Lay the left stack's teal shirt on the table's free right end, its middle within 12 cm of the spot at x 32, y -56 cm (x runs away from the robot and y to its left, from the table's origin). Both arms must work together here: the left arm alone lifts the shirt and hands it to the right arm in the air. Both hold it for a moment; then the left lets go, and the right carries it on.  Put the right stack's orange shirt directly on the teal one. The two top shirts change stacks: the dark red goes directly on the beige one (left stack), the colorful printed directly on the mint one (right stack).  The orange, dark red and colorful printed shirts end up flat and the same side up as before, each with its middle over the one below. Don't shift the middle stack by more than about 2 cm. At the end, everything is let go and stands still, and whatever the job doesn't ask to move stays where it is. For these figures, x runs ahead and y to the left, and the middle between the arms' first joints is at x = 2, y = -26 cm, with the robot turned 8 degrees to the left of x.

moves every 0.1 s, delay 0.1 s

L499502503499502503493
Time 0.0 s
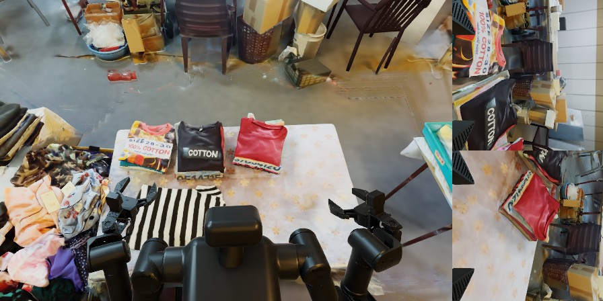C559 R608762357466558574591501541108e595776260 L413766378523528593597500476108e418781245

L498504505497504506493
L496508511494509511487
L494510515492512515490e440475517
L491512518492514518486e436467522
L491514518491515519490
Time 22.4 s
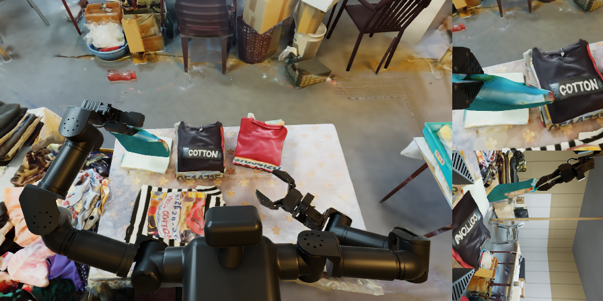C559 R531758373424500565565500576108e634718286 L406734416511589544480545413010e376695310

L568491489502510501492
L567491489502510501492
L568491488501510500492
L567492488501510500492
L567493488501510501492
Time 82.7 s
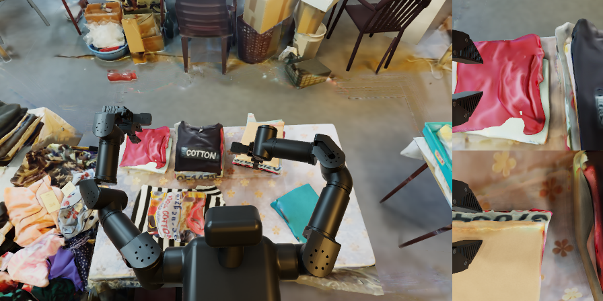C559 R536809418505597525522474594040e585707357 L393781439502596528496528404040e395735340

R499501498499500500470
R500502497499499500489
R500502498499499500492
R500502498500500500492
R500501498500500500492
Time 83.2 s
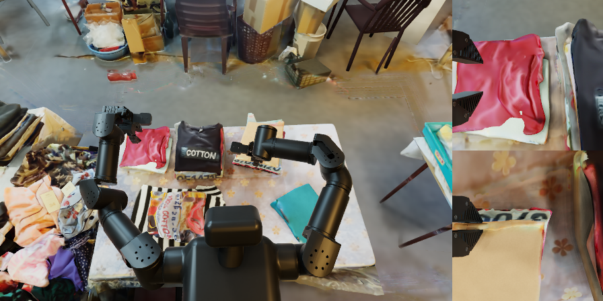C559 R536809418506596526522474594009e585707357 L393781439502596528496528404040e395735340

hold
hold
hold
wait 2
R500496499 L502502491500504500500
R500492499 L503504483500508500500
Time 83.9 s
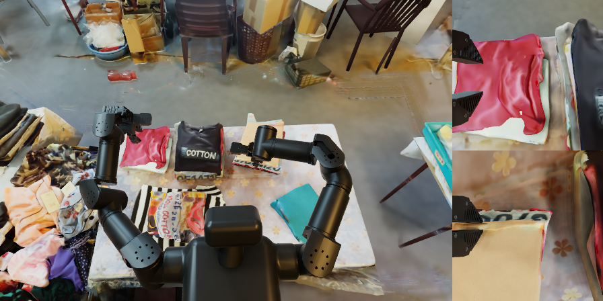C559 R536809418506597526522474594009e585706357 L394781438502596528495528404040e394735339

R499481499501500499492 L505509467500516501500
R499471502503499499492 L509513455500523501500
R498457505507494500492 L509516447499526501500
R500450506509491500492 L511516445499528501500
R504443505511485500492 L511516444500528501500e474494461
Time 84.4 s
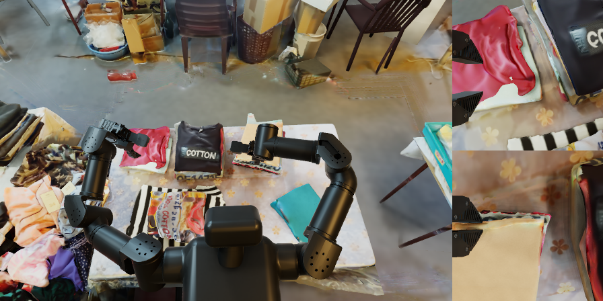C559 R536798416505596529517471594009e589700354 L397786418511596525463527411040e382740324

R507441502512481500492 L510516443500528501500e477490463
R513444493511478500492 L509518442499528502500
R516449485509476501492 L511518443499528501500
R521456478508475501492 L511517442499528501500
R524461475508475502492 L510517442499528501500
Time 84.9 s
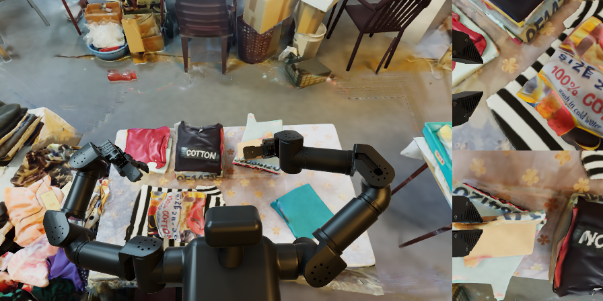C559 R541773411490590542481457588009e609691335 L403793389521596517424527441040e372736307

R528469471507480502492 L511517442499528500500
R530474471506485503492 L510517442499528500500
R530481469505492503492 L509516444499527501500
R533486469505498503492 L510514447498526501500
R532491467504500504492 L508510460499519500500
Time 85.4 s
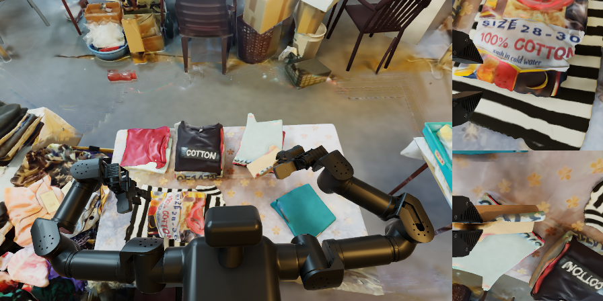C559 R556763394477587543457452576009e631715303 L407801361525597505405526485040e368729297

R534493468504501504492e488577445 L506507473499513500500
R538495467504502503492e483554443 L502503487499506500500
R541498465504502502492 L502501496
R542500465503502502492
R541501465503502502492e478516444
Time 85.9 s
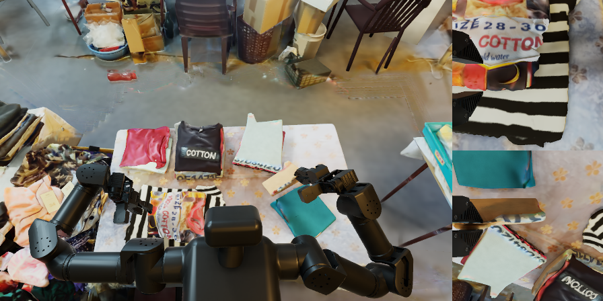C559 R573762374473585546457447573009e624750276 L409803352526597500403526499040e367727294

R539506466502503501492e480502443
R538513463500503499492
R532520462
R529525463499502500492e475489451
R527529463497502499492e480476453
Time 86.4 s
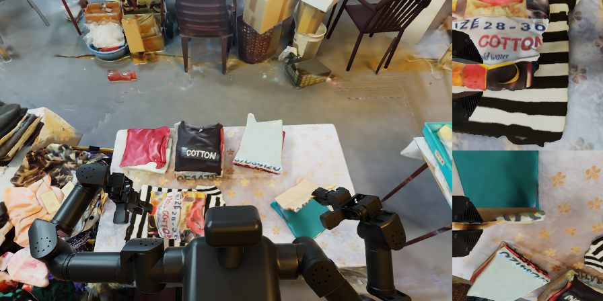C559 R589769356473584548458445572009e612755251 L409803352526597500403526499040e367727294

R528533460494502497492
R526534461495502497492
R525534463495502497492e482483472
R522536467494502497492e487480477
R521539467493502497492
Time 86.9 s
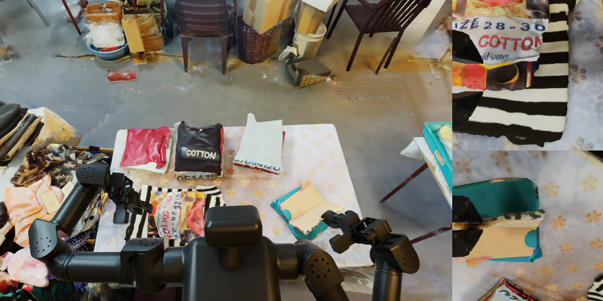C559 R600785337477588541456453576009e602748235 L409803352526597500403526499040e367727294

R515541476494501497492
R511542484493501497492
R505538493495501498492e500504502
R502536498496501498492e501504503
R501531499496500498492
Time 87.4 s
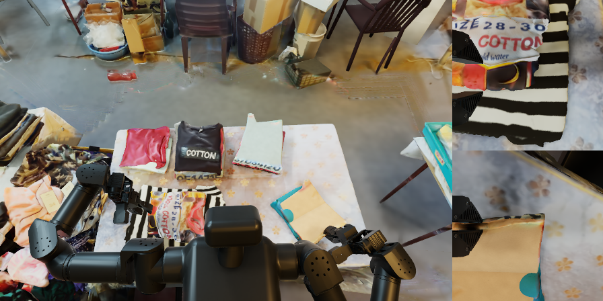C559 R606804327482593532455464581009e598748231 L409803352526597500403526499040e367727294

R500525503498500499492
R500516505
R500510504499500499492
R501505503
R502502503
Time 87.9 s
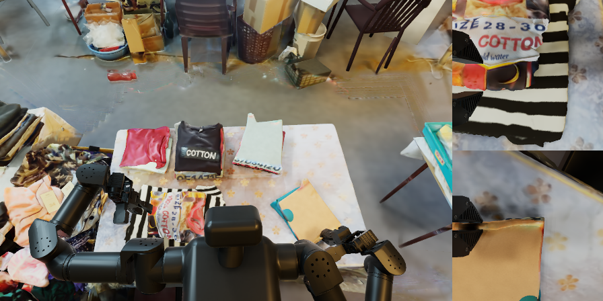C559 R606815327485595526454469583009e598751233 L409803352526597500403526499040e367727294

R502500503
R502499502
R502499502
R502499502
R502499502
R502500502
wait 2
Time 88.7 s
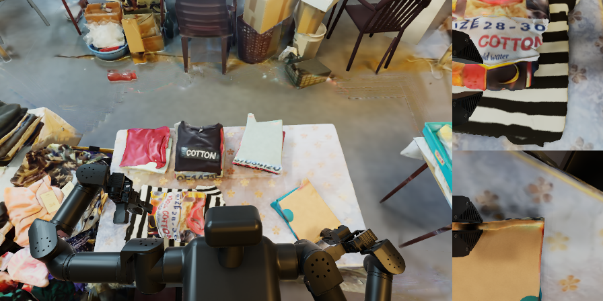C559 R606816327485595527454470583009e598751234 L409803352526597500403526499040e367727294

hold
hold
R500499500500500500532 L500507499
R500499500500500500532 L501514499
R500499500500500500527 L502520498500498500500
R499498500500500501511 L503524498
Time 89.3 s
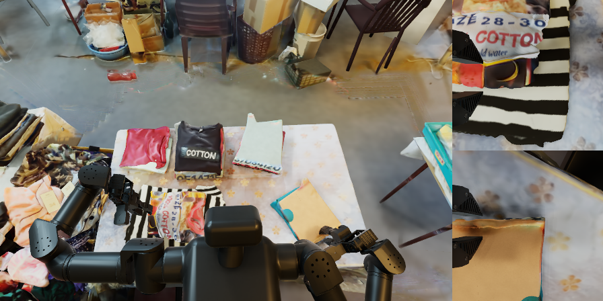C559 R606815327485595527454470583030e599751234 L409806352526597500403526499040e367727294

R499492500 L502522497
R500487499 L502517498
R500477499 L503512499
R500470499 L503509500
R501474499e507480494 L502505501500500500460
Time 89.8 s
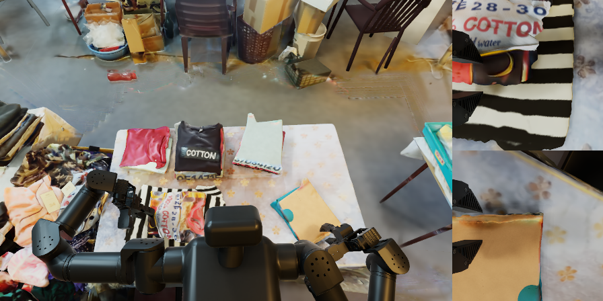C559 R606810328484595527454469583040e600749233 L409815351526597500403526498040e367729294

R501481499e506482495 L502501501500500500460
R500491498 L501500501500500500470
R500497498 L500501501500500500489
L501501501500500500492
L501501501501500500492
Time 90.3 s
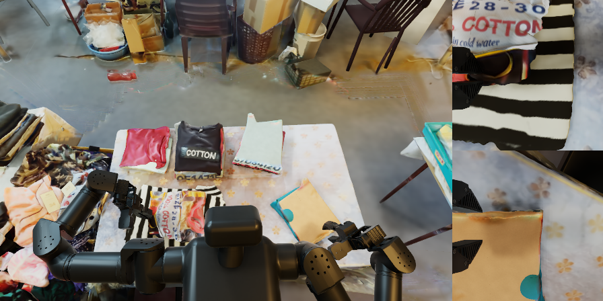C559 R606802328485595527454469583040e602743232 L410816351526597500403526497009e367729294

L501501501501500500492
L500500500
hold
hold
R499491502500499503500 L500496500
R499482504500498506500 L499491500
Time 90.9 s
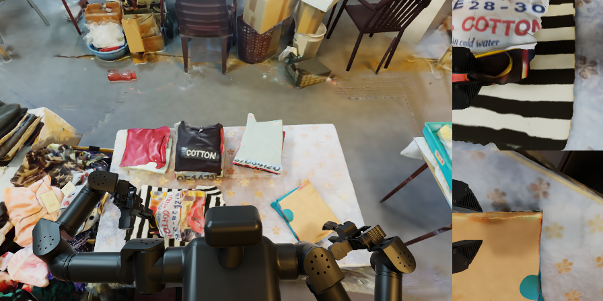C559 R606801327483595527454468583040e603741233 L410817351526597501403526498009e367729294

R501465509499497511500 L498481501500500499492
R501451512499496516500 L498473503500500498492
R503444514498495519500e538454526 L500463504501500495492
R503442514498495520500e535451530 L502455504501500493492
R499448515497495519500 L505446504502500491492
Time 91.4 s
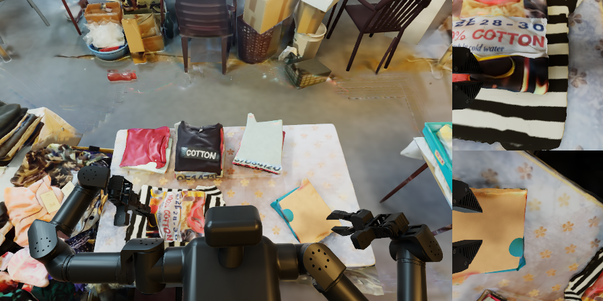C559 R603778333455586524459456580040e616729241 L411804351532595500405531497009e367726293

R494453516497495519500 L508442504502499489492
R484463518497499520513 L508439504502498489492
R477471519496503520513e509478516 L508440503502498490492
R467482520494509521520e503480506 L507440502502498491492
R461492520492512520514 L507440502502498491492
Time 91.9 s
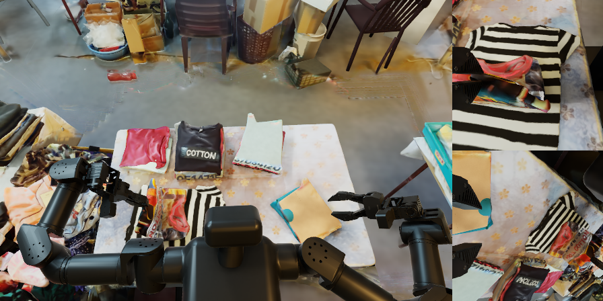C559 R597757341428567521474447580049e625717252 L415777351548588501412548495009e366722291

R453499519491513521519 L503441502502497492492
R449502520491514521514 L500443501502496493492
R446505520491514521519 L499446502502495495492
R446505519492513521514 L498449503502494497492
R445506519492513521519 L510455508501492499492e501487496
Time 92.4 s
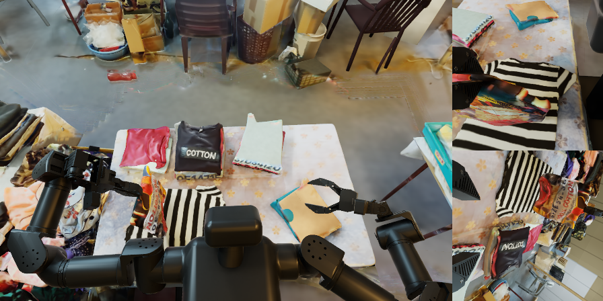C559 R571755355414537536519457589077e624714251 L417746352560580506421560489009e366718289

R444506520491513521514 L522461513501490501492e501492501
R444506520491513521519 L539468517500488502492
R444505520492513522514 L550472520501487502492
R445504518493512521514 L558473521502488502492
R447505516493510520508 L561471522502488502492e517516558
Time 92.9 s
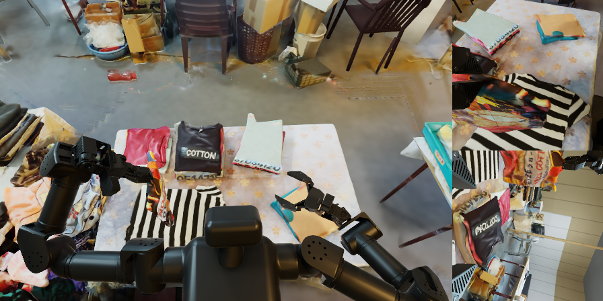C559 R545757368418511556554483582101e628719258 L432731361554582518424557469009e368724298

R459504511494507514505 L560476524502488503492e521497558
R470503506496504509500 L559480525501488504492
R485501503498501505500 L560486526500490504492
R493501499 L560489527500491503492e534476551
L558494529499490503492e535470543
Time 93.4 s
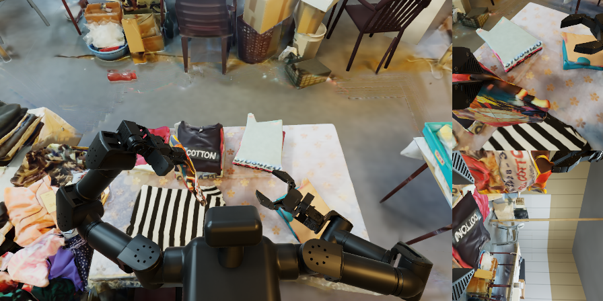C559 R530758373423500564564500577108e632726274 L462722375544585529430552451009e382725328

L556496532499489504492
L554498529498490503492
L551498527498491503492
L541498524499492502492e532469517
L533498519500494501492e524470509
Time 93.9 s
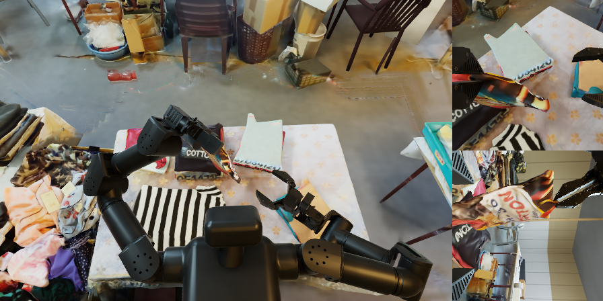C559 R530758373423500564564500577108e632726275 L489721390534588532438547437009e402713347

L523497518501494501492
L522498514501496501492
L516498510501497500492e511482501
L511497507e504480497
L503496506
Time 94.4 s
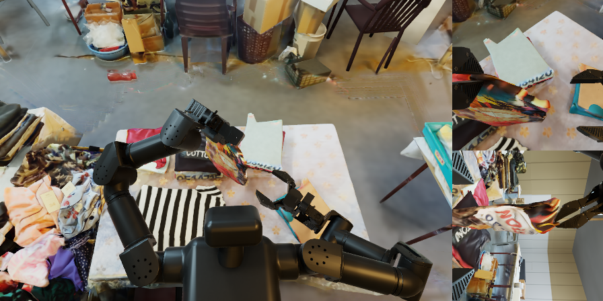C559 R530758373423500564564500577108e632726275 L501722397531589534442546433009e411703350

L500497503
L501498501
L501497500
L501497500
L501497500
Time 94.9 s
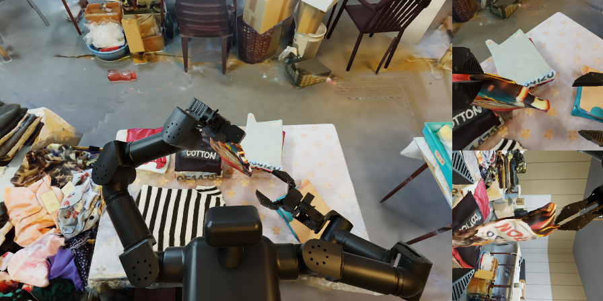C559 R530758373423500564564500577108e632726275 L501721398530589535443546432009e411701349

hold
hold
hold
hold
hold
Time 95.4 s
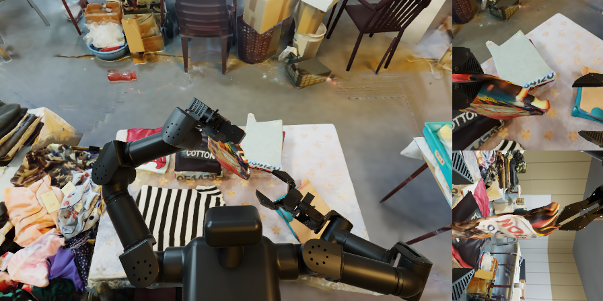C559 R530758373423500564564500577108e632726275 L501721398530588535443547433009e411701349

R494499504
R488498509
R478496515
R471494520
R469494519501499499493
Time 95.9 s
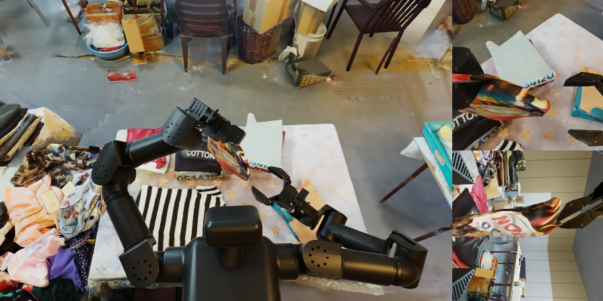C559 R525757378424500565565501576108e633726285 L501721398530588535443547433009e411701349

R471495518501499499493
R480498512501499500494
R487499507
R494501503500499500460
R498500501500500500460
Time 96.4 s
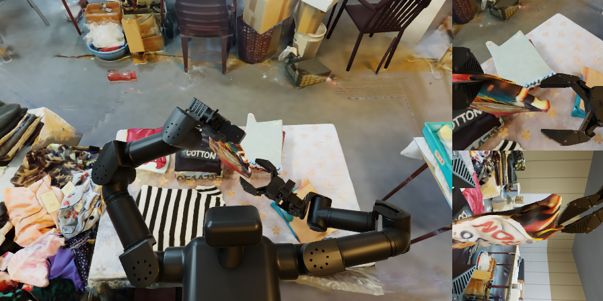C559 R515756385423500564564500577099e631723307 L501721398530588535443547433009e411701349

R500500500500500500460
R500500499500500500460
R500500500500500500460
R500500500500500500460
R500499500500500500460
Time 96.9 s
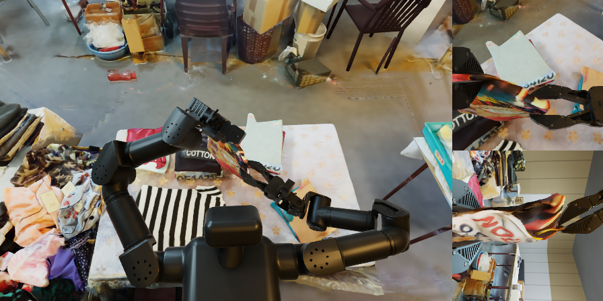C559 R515756385423500564564500577035e631723308 L501721398530588535443547433009e411701349

R500500500500500500472
R500500500500500500479
R500500500500500500479
R500500500500500500479
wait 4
L500500500500499500532
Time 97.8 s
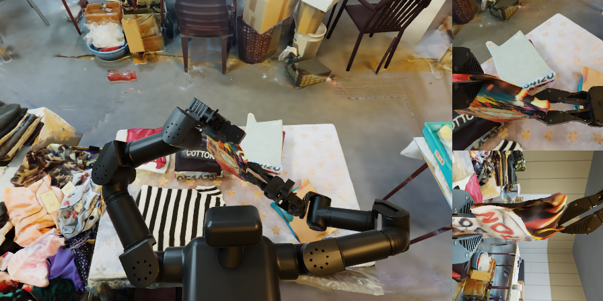C559 R515756385423500564564500577022e631723308 L501721398530588536443547433009e411700349

L500500500500499500532
L499499500500500500527
L499499499500500500511e495487494
L496491496e493481491
L490483496
